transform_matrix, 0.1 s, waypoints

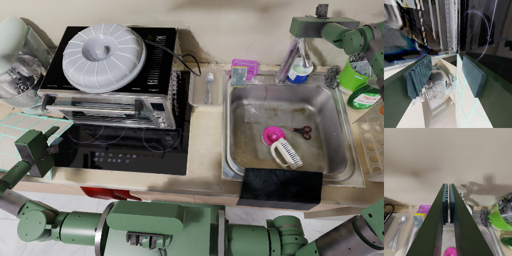R 671 -426 366, 86 0 -50, 0 -100 0, 3. L 313 463 138, 86 -1 -52, -51 8 -86, 46. Camera 29 -117 891, 41 7 -91, 7 -100 -5
right matrix: 0.503 0.002 0.864 0.671 0.002 -1.000 0.001 -0.426 0.864 0.001 -0.503 0.366; gripper: 0.003
left matrix: -0.053 -0.513 0.857 0.313 -0.997 0.078 -0.015 0.463 -0.059 -0.855 -0.515 0.138; gripper: 0.046

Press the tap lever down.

right matrix: 0.509 0.003 0.861 0.667 -0.004 -1.000 0.006 -0.419 0.861 -0.007 -0.509 0.352
left matrix: -0.052 -0.516 0.855 0.313 -0.997 0.077 -0.014 0.463 -0.059 -0.853 -0.518 0.138
